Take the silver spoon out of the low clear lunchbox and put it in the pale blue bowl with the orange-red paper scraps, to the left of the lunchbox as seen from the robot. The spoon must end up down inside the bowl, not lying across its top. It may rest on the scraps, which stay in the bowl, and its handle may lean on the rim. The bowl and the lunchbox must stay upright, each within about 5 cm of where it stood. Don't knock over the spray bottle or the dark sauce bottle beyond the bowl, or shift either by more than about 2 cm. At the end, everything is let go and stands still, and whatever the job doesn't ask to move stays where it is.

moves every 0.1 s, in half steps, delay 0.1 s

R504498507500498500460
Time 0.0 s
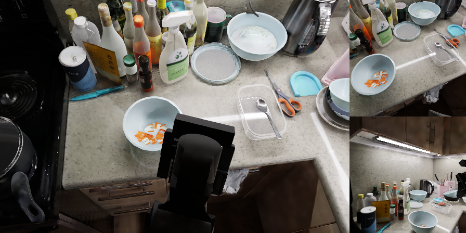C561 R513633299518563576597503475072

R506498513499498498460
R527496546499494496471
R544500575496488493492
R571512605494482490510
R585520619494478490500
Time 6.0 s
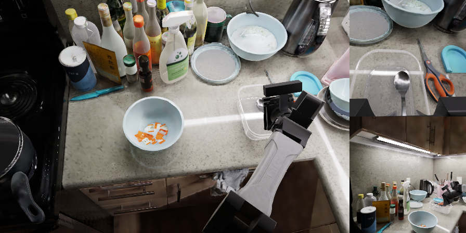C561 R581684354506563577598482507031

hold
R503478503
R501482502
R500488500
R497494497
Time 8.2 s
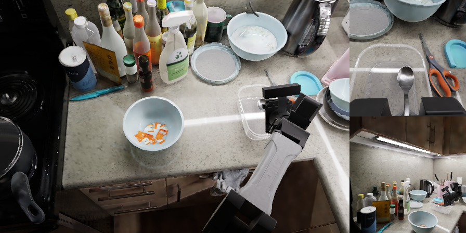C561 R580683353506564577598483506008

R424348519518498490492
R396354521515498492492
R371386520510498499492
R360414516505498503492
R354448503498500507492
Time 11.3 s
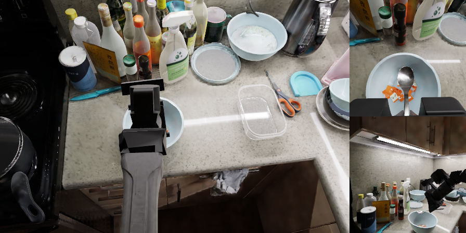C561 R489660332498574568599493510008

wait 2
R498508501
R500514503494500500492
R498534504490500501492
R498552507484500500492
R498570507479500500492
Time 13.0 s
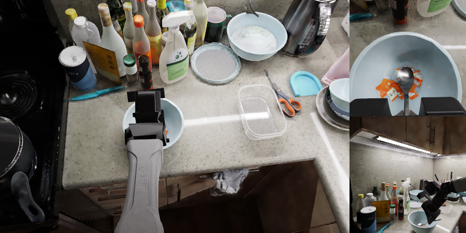C561 R489678332499584555599495511008

R500512503
R498510501
R500508503
R498506501
R500504500
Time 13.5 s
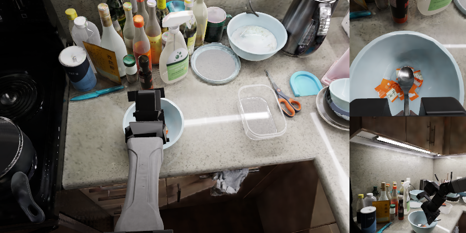C561 R489679333499585553599495511008

hold
hold
hold
hold
hold
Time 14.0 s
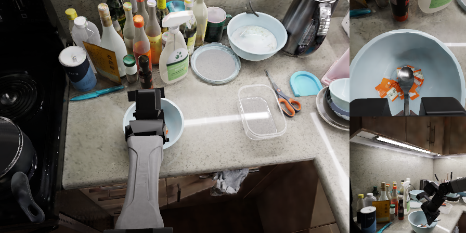C561 R489680333498585552599495511008

hold
R500500500502500499523
R500500500502500499523
R501500502502502499521
hold
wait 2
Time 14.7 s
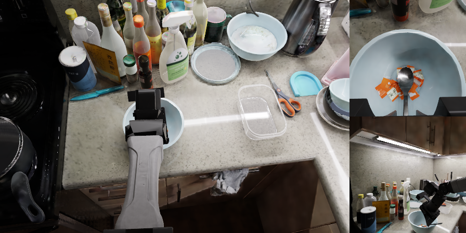C561 R489680333498585552599495511031

hold
hold
R502496499
R500492497503500500500
R502472496507500502500
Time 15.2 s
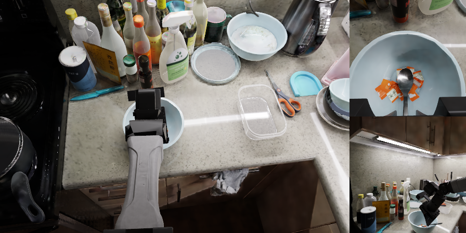C561 R489680333498585553599495511031

R502450496511500501500
R509418489520502501500
R512390484525504502500
R523376475527508503500
R531378468525510505500
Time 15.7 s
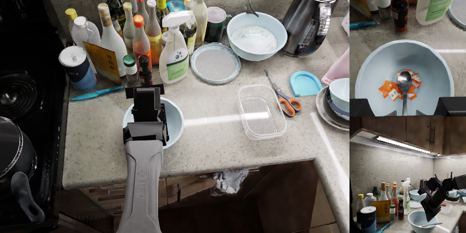C561 R489670333498580560599494511031

R540400455520514504500
R542420445512514505500
R532448445505512506500
R523468451501510504500
R510488462497506505500
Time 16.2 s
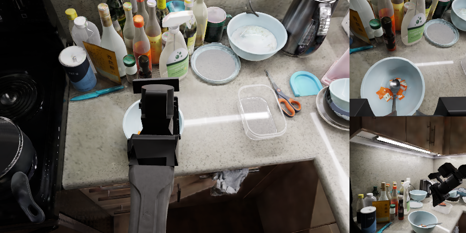C561 R497650328502569572600494502031

R502502469493504504500
R500504476493502504500
R502504477494502502500
R501502480
R503502482
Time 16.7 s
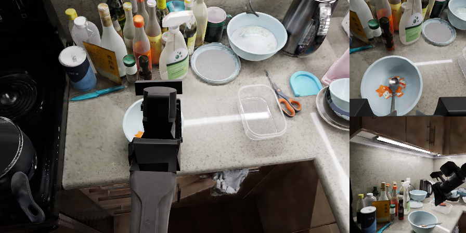C561 R497649326503570572600495501031

R501500483
R501498489
R499496493
hold
hold
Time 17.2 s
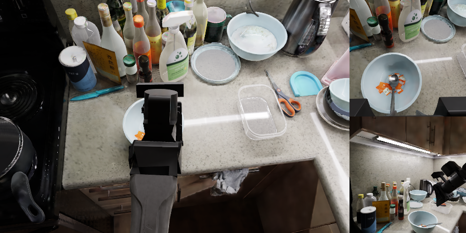C561 R498649324503571571600496500031

hold
hold
hold
hold
hold
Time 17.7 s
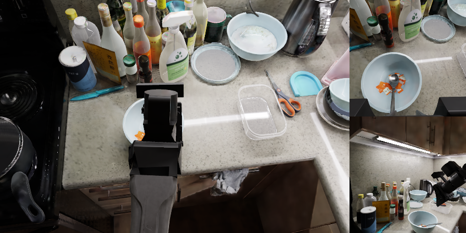C561 R498649324503571571600496500031

hold
hold
hold
hold
hold
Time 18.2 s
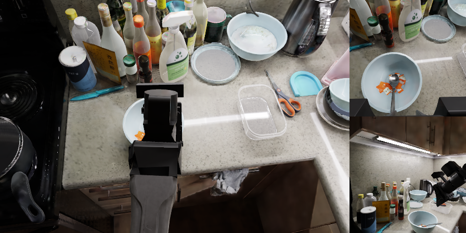C561 R497649324503571571600496500031

hold
hold
hold
hold
hold
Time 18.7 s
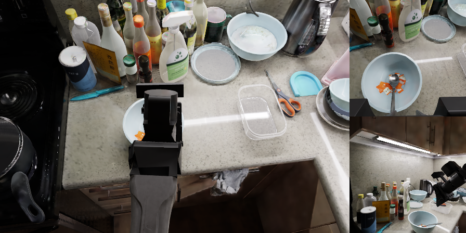C561 R497649324503571571600496500031

done
